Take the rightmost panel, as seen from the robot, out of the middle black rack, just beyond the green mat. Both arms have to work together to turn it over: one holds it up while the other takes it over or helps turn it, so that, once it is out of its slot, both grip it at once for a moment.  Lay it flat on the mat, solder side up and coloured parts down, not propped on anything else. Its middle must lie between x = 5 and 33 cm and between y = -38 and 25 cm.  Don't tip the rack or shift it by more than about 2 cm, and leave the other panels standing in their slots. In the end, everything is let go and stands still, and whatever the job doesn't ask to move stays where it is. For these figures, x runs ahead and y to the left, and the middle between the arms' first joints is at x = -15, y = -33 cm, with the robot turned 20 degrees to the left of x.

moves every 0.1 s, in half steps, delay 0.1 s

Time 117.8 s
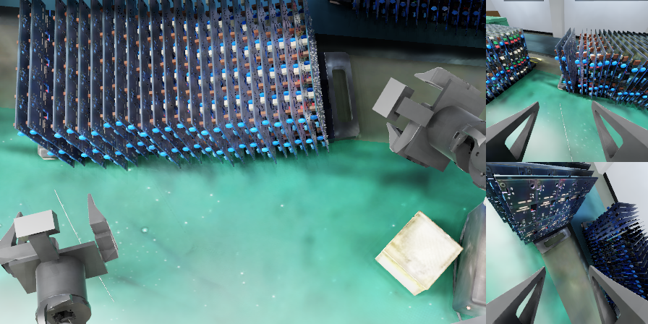C571 R552707345466569564542450576067e667652264 L439714309476538590597500525089e484701157

R485452533501454473495e500448556
R485450535501452471491e496452557
R485450535501452471494e492456556
R483450535499450471491e487462557
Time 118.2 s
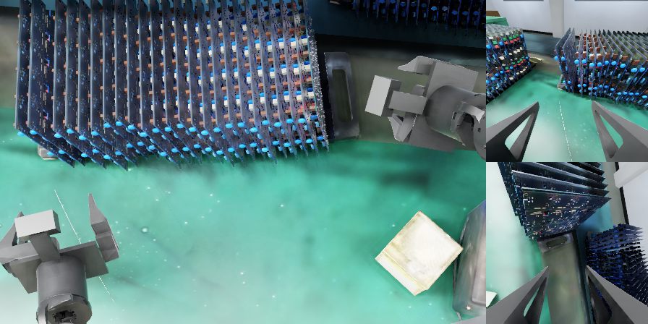C571 R549704347461575554517448584056e666646271 L439714309477538590597500525089e484701157

R480450536500448469495e483466558
R480450538500446469492e478472560
R478450538500446469495e474478561
R476452537500446469492e469482562
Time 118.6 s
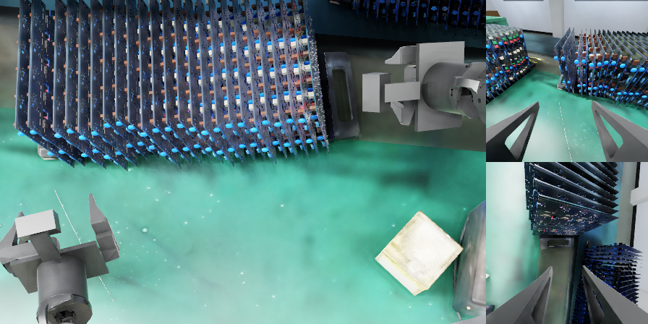C571 R547700350460581542488450586044e664642278 L439714310477538590597500525089e484701157

R473454534502446469495e465488565
R469456531501448471493e461494564
R469460531501450473500e457496563
R467462533502456478494e455500561
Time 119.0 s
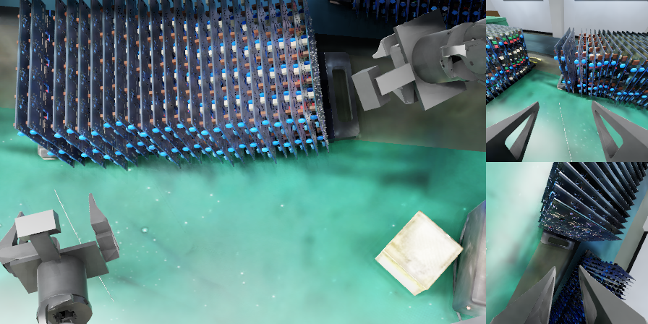C571 R543697352464590527453458577035e659641287 L439714310477538590597500525089e484701157

R466466528503462482500
R466474520500464484495
R467482516498466483500
R466482520500466485495
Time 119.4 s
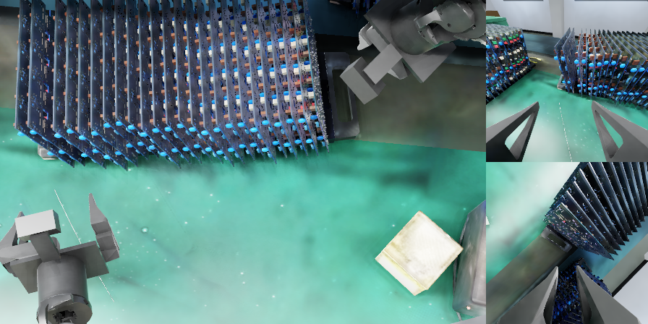C571 R539695355472595516428468562028e651642297 L439714310477538590597500525089e484701157

R464482518500466485500
R467486516500466484500
R463488515500464484500
R461488515498464485500
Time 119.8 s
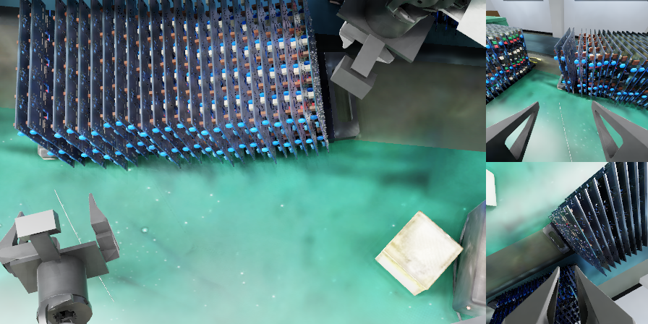C571 R534695357481598508411480541025e641642305 L439714310477538590597500525089e484701157

R461490515498466485500
R463490515500466484494
R464490513500466484494
R472488511500480492500
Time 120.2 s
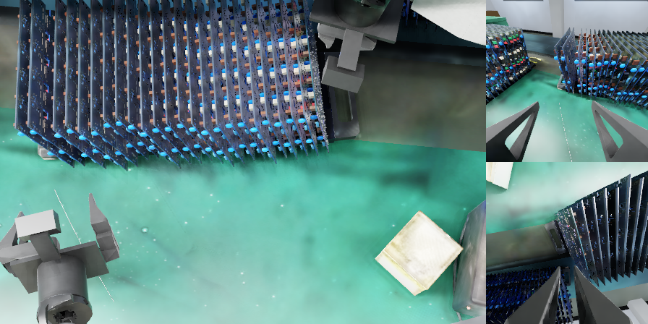C571 R528695359493600502402493517018e632642312 L439714310477538590597500525089e484701157

R475488510500484494500e472472528
R481492510500482492500e474464528
R481486516503482490500
R477476517503486497500
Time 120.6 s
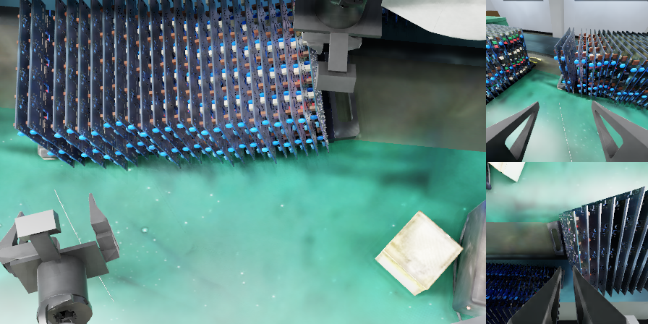C571 R526697360500600500400500505018e626639317 L439714310477538590597500525089e484701157

R477484509501486496500
R484492506500484492500e475466525
R484496506498484491500e472458528
R481482510501488496500
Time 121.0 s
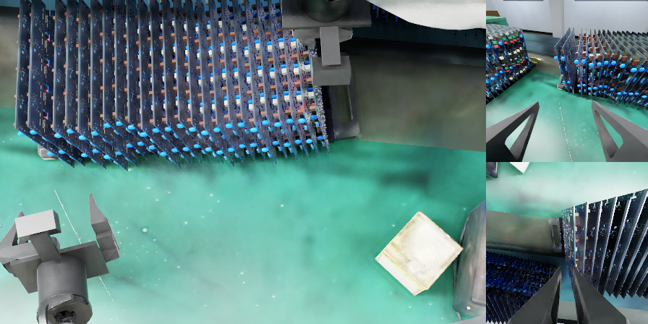C571 R524699359507600498400507494018e621636320 L439714310477538590597500525089e484701157

R481472516
R492484508
R497492503
R498494501
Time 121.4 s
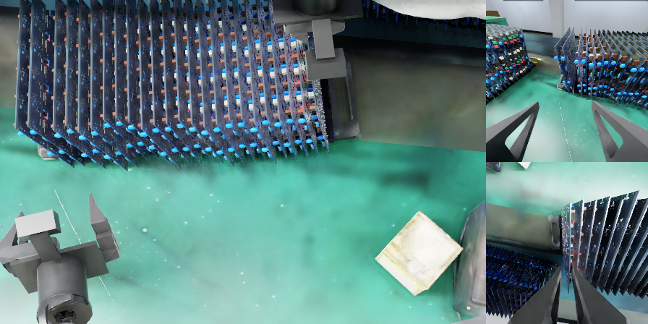C571 R522695361506600500401506491018e619633322 L439714310477538590597500525089e484701157

R498494501
R498494501
hold
R500506508
R500516515
R501522513
R501526502e497490503
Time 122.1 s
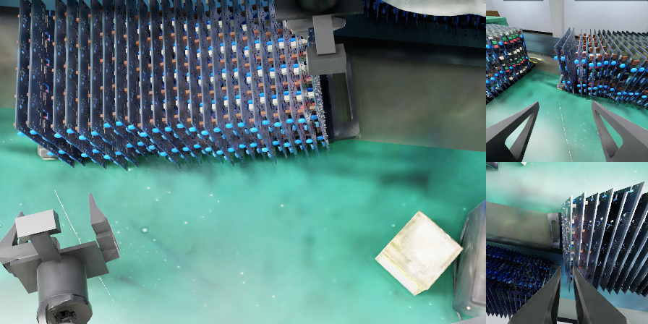C571 R522696364506600501400506493018e619633322 L439714310477538590597500525089e484701157

R502526494e499488504
R502518499
R502498509
R510498509
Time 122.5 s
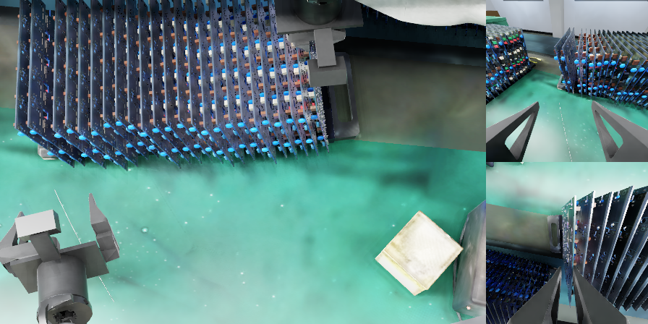C571 R523702362506600500401506491018e619633322 L439714310477538590597500525089e484701157

R515498506500502500489
R517498505500500500489
R520498503
R514498502
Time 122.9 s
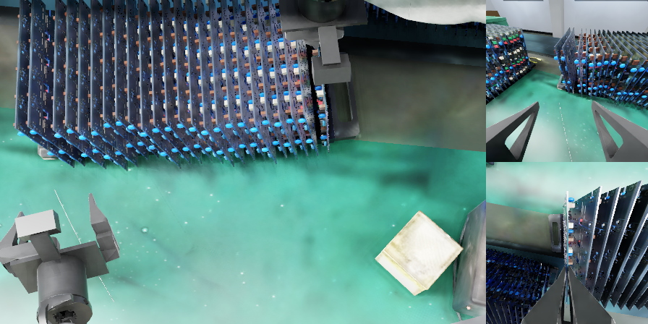C571 R525702363506600500401506492004e621632322 L439714310477538590597500525089e484701157

R510498501500500500496
R512498501
R510498501
R506498502
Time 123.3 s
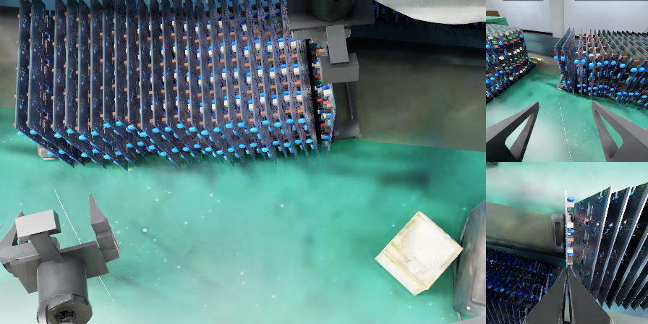C571 R527702363506600499401506492002e622632321 L439714310477538590597500525089e484701157

hold
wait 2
R505476497 L515492489500512500494
R507454496500502500498 L530482481502524499494
R523456475499512502499 L532480471502528501489
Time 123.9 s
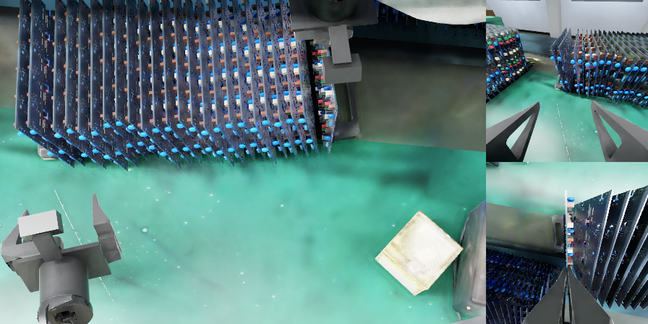C571 R527699361506600498401506491002e625631320 L443712309485537592599498517083e481700155

R536468458499520504498 L530484471501526502492
R549486440495520503499 L529484475502526501500
R548492436493522502499 L531482475502526501492
R540496432493524502499 L527480476501526502492
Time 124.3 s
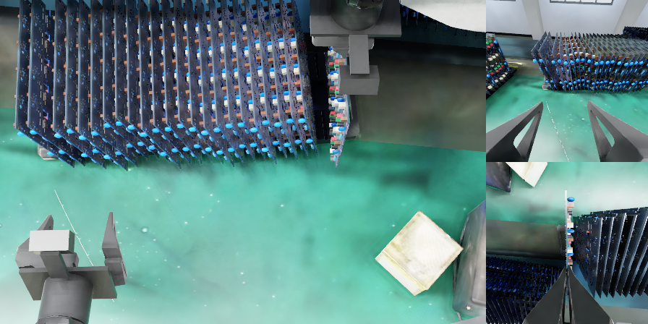C571 R534694352503600496400503506002e633629316 L450709304503536593600498498072e472697147

R535494430495524505498 L531480475502528501500
R521496460497514503499e534488480 L516488486502516501500
R511494457495518503499e525488484 L519490482500518500493
R501488447495528505499 L533484476502526501493
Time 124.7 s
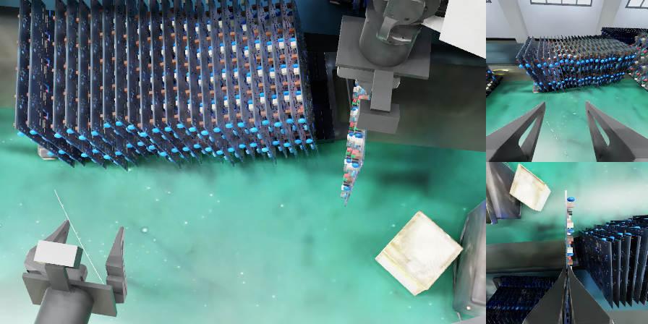C571 R540695341501600492402503521002e641628310 L455706301517535592598498483065e463694143

R492482442494522507499 L531482477502524501500
R486488441494524507499 L527484474501524502493
R480494441493530504498 L536482472502530501493
R479494447493522504499 L531484477502526499500
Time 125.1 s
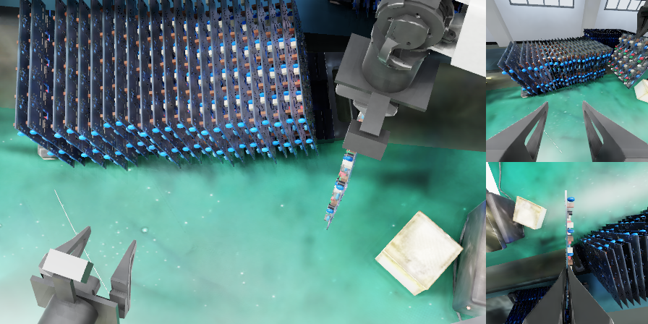C571 R537691329495599489408500540002e644628309 L463702296535533587593498463053e455690140

R470492449493522504499 L529488476502524501494
R460490446494530507499 L536486474502528501494
R462492449494522507499 L533488476502526501500
R461494444492520506499 L531488477502526501495
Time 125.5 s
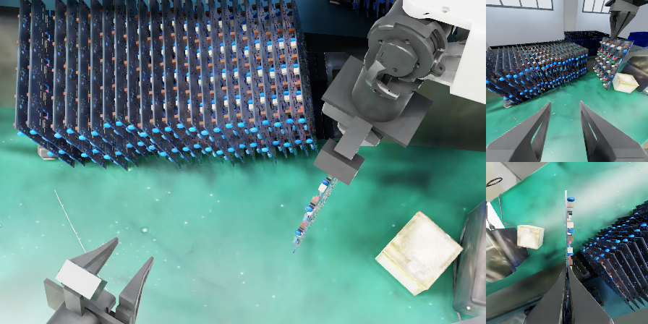C571 R531690319489598486417499555002e643630308 L469700291551532580585499447048e446687139

R456492445492528506499 L536486474502528501495
R459490452495522505499 L533486477502524501500
R462492449493518504499 L530488479502522501494
R464494456493520504499 L530488481502522499494
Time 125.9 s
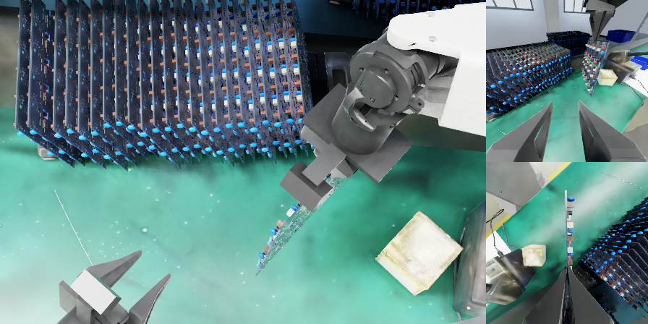C571 R524688311484597484428499569002e641633309 L476698286563532570575499433040e438684140

R469494459495518505499 L527488482502522499500
R475496462495514503499 L518490488504516501500
R484496475497508503499 L512494495502510501500
R484496481497506503499 L512494493502508501500
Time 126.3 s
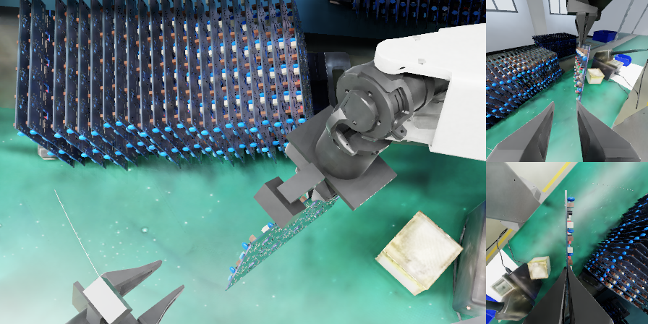C571 R519687304480597483436500577002e638636310 L480696284572530563566499425037e433683141

R486496484498508501499 L512494493502510501500
R486496482498506501499 L512494493502510501500
R487496480497504503499 L510494494500508500500
R488496484497506503499 L508494494501506498500
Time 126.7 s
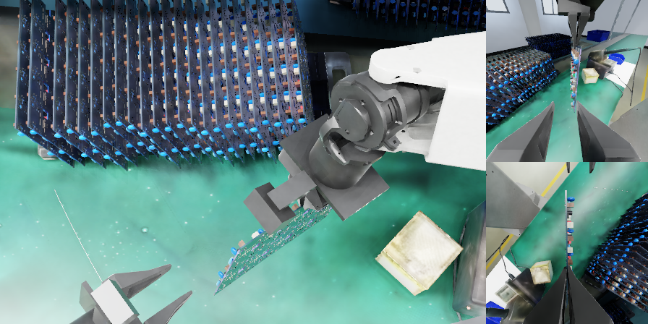C571 R517687302478596483440500580002e637638310 L482695282575530559562500421037e431683142

R488498484498506501498e492498506 L510494492501508498500
R488498482498506501499e490496508 L510494492502508501500
R490494489 L505496497
R494492498
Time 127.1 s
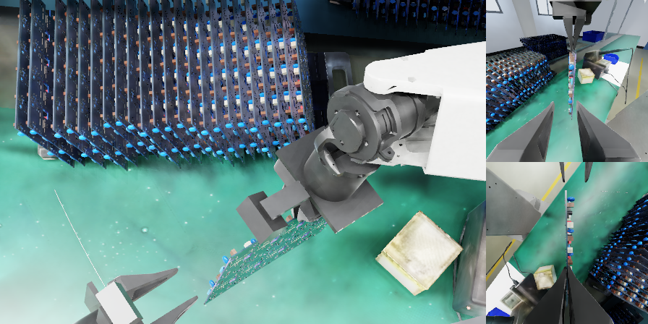C571 R515687299477596482443502582002e636638311 L484695281578530555558500419037e429683143

R495494503
R498496501
R498496501
R496496501
R498496501
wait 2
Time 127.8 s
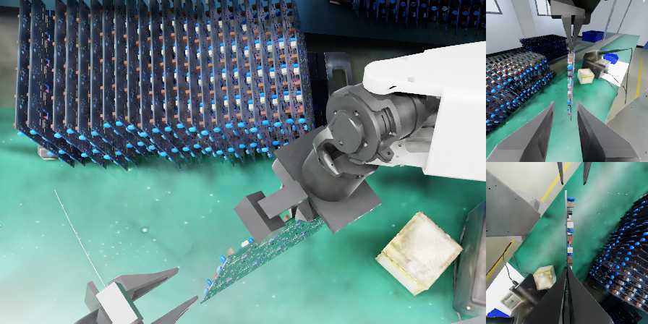C571 R515687299476596483443501582002e636638311 L484695281578530555558500418037e429683143

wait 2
L517506505500500500494
L534512511500500500494
L525510508
L515506514
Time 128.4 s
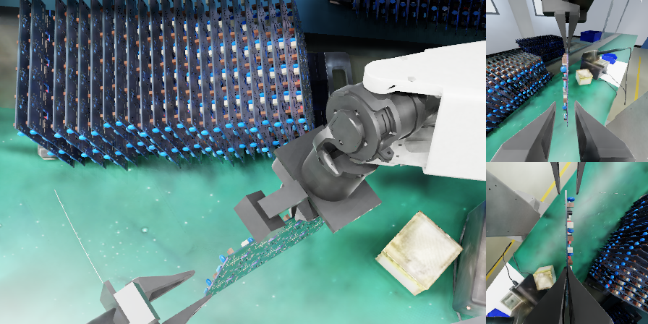C571 R515687299476596483443501582002e636638311 L490695282579529554556501417031e430684145

L516510517
L521510516
L515510514
L509510513498498499494
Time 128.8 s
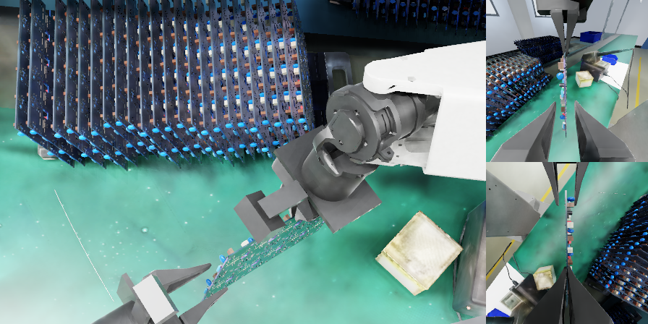C571 R515687299476596483443501582002e636638311 L493696284579529554556501417031e431687147

L509510513498498499494
L507508512
L508508510
L508508510
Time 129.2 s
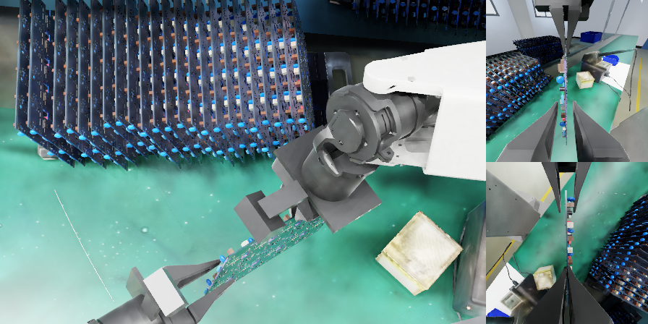C571 R515687299476596483443501582002e636638311 L495697286579528554557501418025e433689149

L506508508
L500506506500498500474
L497504503499498502474
L498506501498500501488
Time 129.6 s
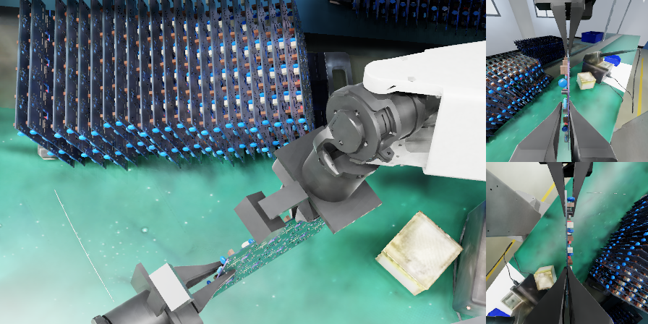C571 R515687299476596482443501582002e636638311 L496697287578528555557501418011e433689150

L498506499498500499489
L500504500498500499489
L501504498
hold
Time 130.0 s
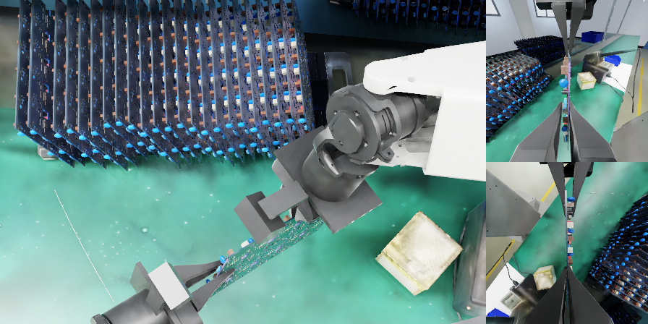C571 R515687299476596483443501582002e636638311 L496697287578528555557501418011e433690150

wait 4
R500500500500500500519
R500500500500500500519
R500500500500500500514
L501490504
L501486502
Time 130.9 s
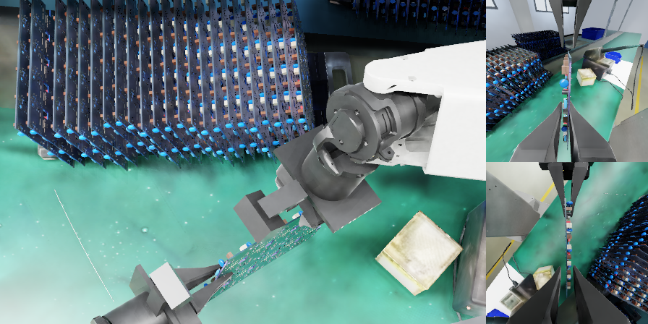C571 R515686299476596483443500582019e636638311 L496701286578531554557499418011e434690150

L501490502
L501492502
R503486503500500500513 L496510501495500497490
R509472506500500500513 L492522500487498495490
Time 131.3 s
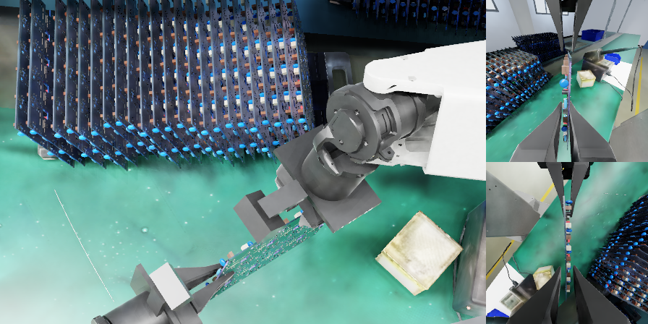C571 R515686299476596483443500582025e636638311 L496699286579529554557499418011e434690150

R513476530500500500516 L489522501473498491490
R517488554500500500510 L491514504464496487490
R519502569501502498511 L490506508462496486490
R519506569502502499507 L494502509465498485490
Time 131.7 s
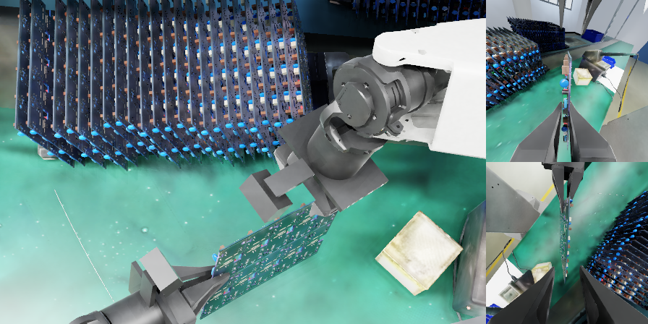C571 R517683307476595482442501582043e638635311 L494703286580535549558475422011e434692153

R515504553502502501507 L494504509465498485490
R514504541e508480500 L491504510463496484490
R509502521e505480503 L492504508463498484490
R503496511 L494502507463498484490e492512529
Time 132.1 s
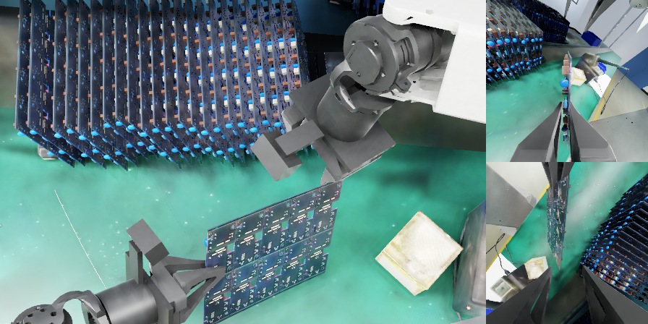C571 R519684315476595482443501582050e640632311 L493703287584537541555449433011e435695158

R500496506 L492504506465498485490e489508528
L493504504465498485490
L493508504462498486490
L489508501462502488490e355438549
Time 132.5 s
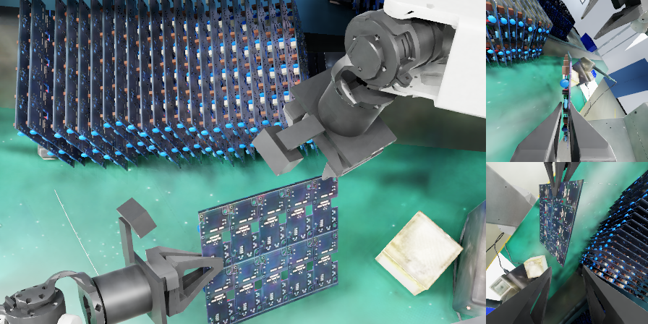C571 R519684315476596483443500582050e640631311 L494703289587535535549428450011e429694164

L481514503458500487490e357432556
L478520507454500486490e371434560
L477536509450498485490e393442561
Re498488506 L475546510452498486490e417452559
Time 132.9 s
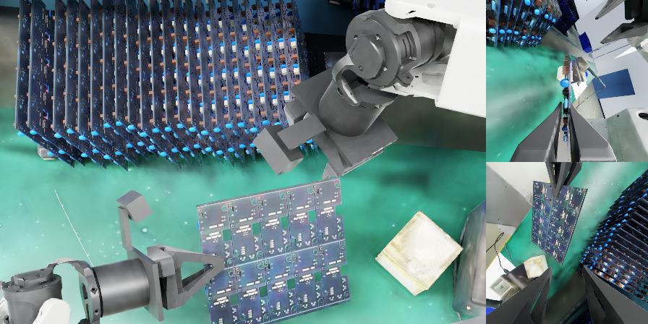C571 R519684315476596483443500582050e640630311 L494705289591533526540414469011e411686172

Re498486506 L470564513460498488490e446470550
R499496502 L469572517470498490490
R499496502 L478560515477498492490
L492548508482500491490e483492533
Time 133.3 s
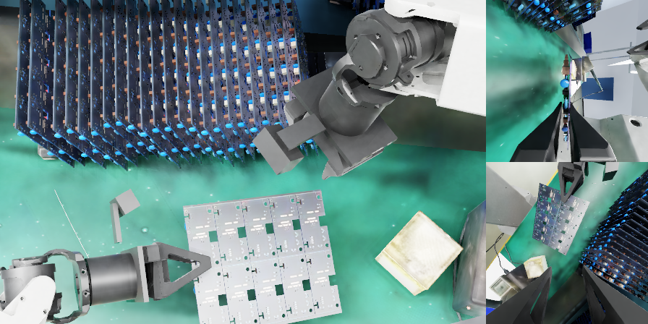C571 R519683316476595483443500582050e640629311 L488719292592532521534406493011e402681180

L495536503486500492490e479488532
L485532509489500495490
L480526513490498497490
L490524508491500496490e478486527
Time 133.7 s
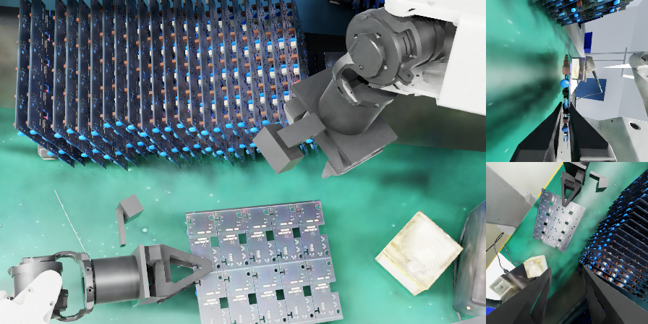C571 R519683316476596483443500582050e640629311 L487726293593530518531405501011e400680184

L498518499491500496490e472478530
Re498488506 L495506503
Re498486506 L480502513
R499496502 L489508510e477480525
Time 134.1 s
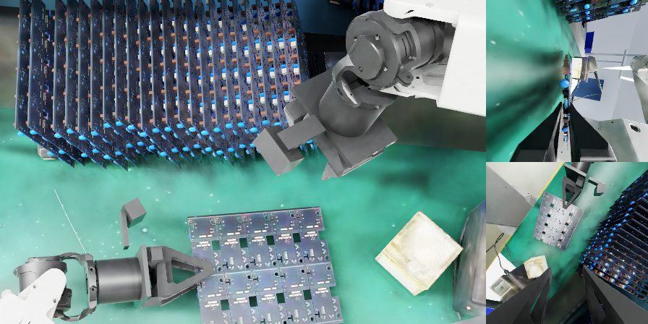C571 R520684315476596482443501582050e640628312 L488728293594529517529404504011e397678188

R497498503 L496516499e474476528
R500502500 L492514500
L482500514
L492500508e485486517
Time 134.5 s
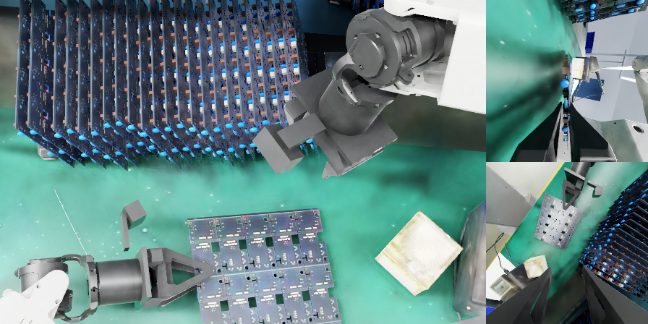C571 R519683316476596483443500582050e640627312 L488731293594529517529404504011e395676191

L497504497e486486515
L494498498
L490496506
L495498503
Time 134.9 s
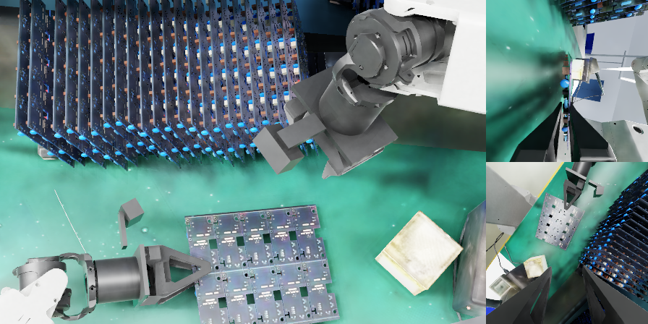C571 R519683316476596483443500582050e640627312 L488732293594529517529404504011e393674193

L499502498
hold
hold
hold
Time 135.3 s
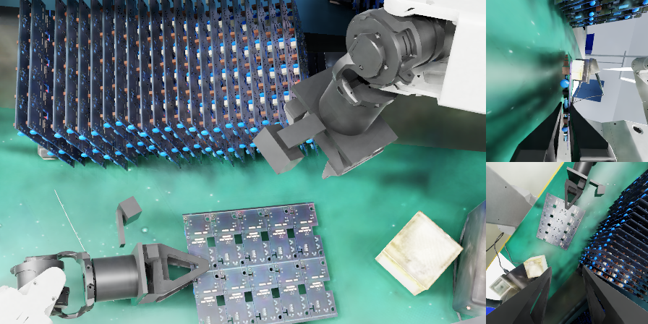C571 R519683316476596483443500582050e640627312 L488732292594529517528404504011e393674193

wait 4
L500500500500500500523
L500500500501500498523
L500500500500500500519
hold
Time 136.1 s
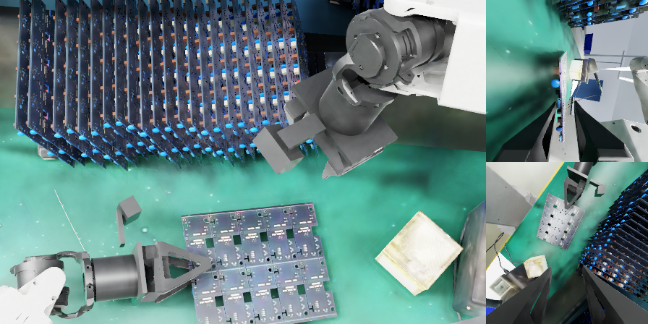C571 R519683316476596483443500582050e640627312 L488731293595528517527404504032e393674193

hold
hold
hold
L500510500498500506500
L498520499497500512500
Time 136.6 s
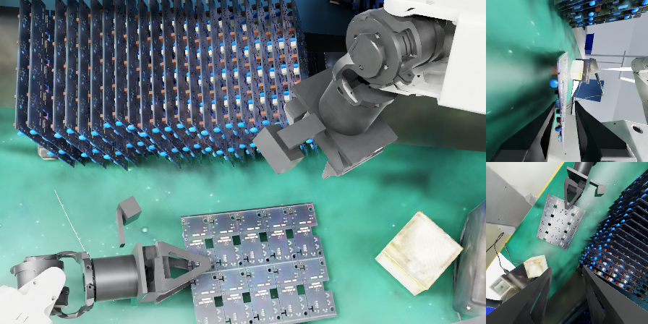C571 R519683316476596483443500582050e640627312 L488732293594530517529405504032e393674194

L498524499496500515500e485484519
L502522501498500516500e481480524
L497514505500500515500
L492504516501500511500
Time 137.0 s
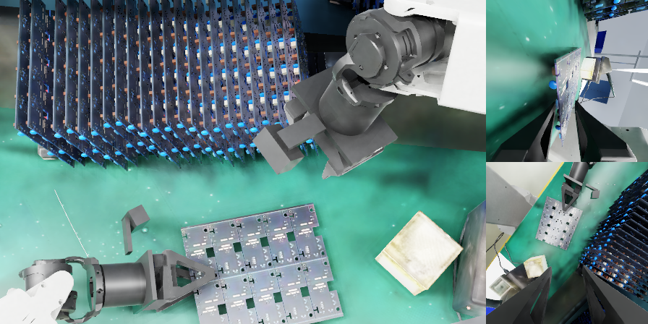C571 R519683316476596483443500582050e640627312 L488738291590540515540409507032e391672196

L488504505498500516500
L484502498496500524500e476470514
L475494493497500526500e467458514
L458492502499500527500
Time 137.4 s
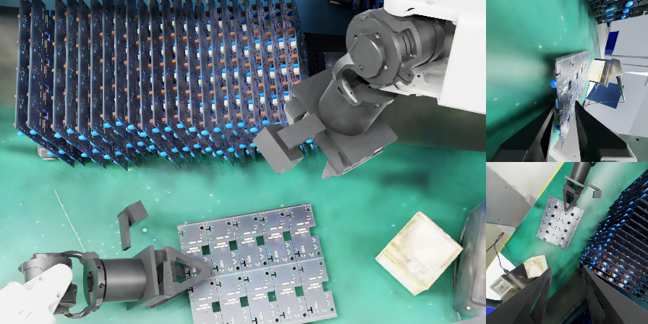C571 R519683316476596483443500582050e640627312 L486740290584554512553416510032e388668197

L445464506502498517509
L443442498501500504509
L451424491500500500513
L456422493499500504509e459426489
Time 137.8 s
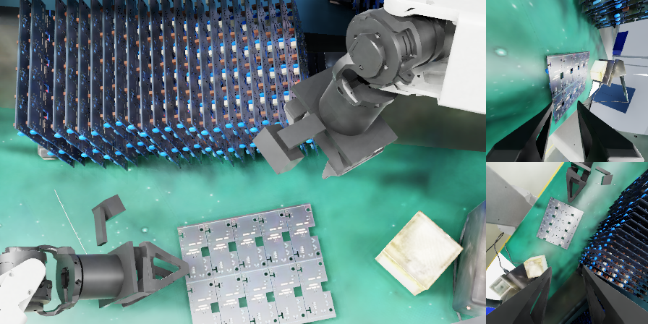C571 R519683316476596483443500582050e640627312 L475730291580558515557419510044e382659196

L479452494499502502505e474450497
L490480499
L496502501
L503506495
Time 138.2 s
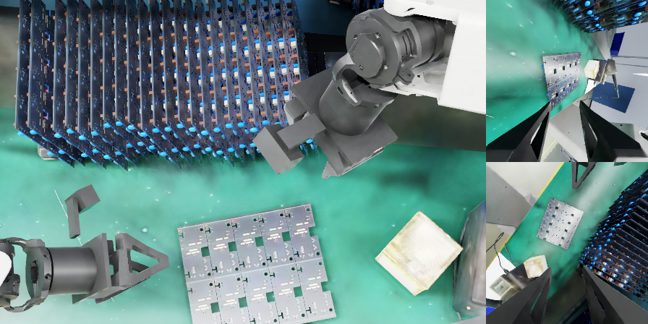C571 R519683316476596483443500582050e640627312 L472722291580558514557419509048e378651196

L501506496
L501504498
L501504498
L501504498
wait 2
